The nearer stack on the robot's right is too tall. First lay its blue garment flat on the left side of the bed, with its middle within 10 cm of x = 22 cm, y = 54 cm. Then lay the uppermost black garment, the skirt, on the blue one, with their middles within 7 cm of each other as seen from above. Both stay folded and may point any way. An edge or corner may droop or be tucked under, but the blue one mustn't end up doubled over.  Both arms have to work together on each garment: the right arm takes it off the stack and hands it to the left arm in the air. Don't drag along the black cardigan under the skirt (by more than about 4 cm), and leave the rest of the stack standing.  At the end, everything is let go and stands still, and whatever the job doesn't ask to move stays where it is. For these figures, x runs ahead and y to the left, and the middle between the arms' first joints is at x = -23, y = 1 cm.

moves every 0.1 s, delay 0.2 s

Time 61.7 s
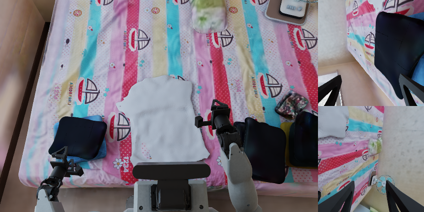C565 R558742363490547588494412546049e591795246 L390794322512546588505588453089e419769171

hold
hold
hold
hold
hold
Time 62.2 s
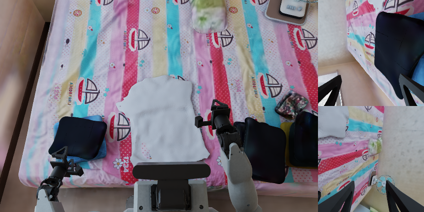C565 R558742363490547588494412546049e591795246 L390794322512546588505588453089e419769171

done
